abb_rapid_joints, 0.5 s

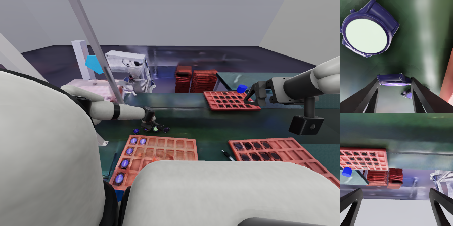R joints 59 92 127 -127 33 -67 -99, 321 -243 403, 57 0 -82, -4 100 -2, 89. L joints -59 38 -89 -86 -20 35 -56, 480 228 19, 8 29 -95, -95 31 1, 42. Torso joints 618. Base. Camera 65 60 598, 70 0 -71, 0 -100 1
T_ROB_R: MoveAbsJ [59.4,92.4,127.0,-126.6,32.6,-67.5,-99.3], vmax, fine, tool0;
T_ROB_R: g_MoveTo 89.1;
T_ROB_L: MoveAbsJ [-59.3,37.8,-89.4,-86.3,-20.2,34.9,-55.8], vmax, fine, tool0;
T_ROB_L: g_MoveTo 41.7;
Set_torso [618.0];
Set_base [0.0,0.0,0.0];

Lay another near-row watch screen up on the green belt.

T_ROB_R: g_MoveTo 89.7;
T_ROB_L: MoveAbsJ [-58.1,36.8,-89.2,-84.8,-20.8,34.9,-55.4], vmax, fine, tool0;
T_ROB_L: g_MoveTo 36.9;
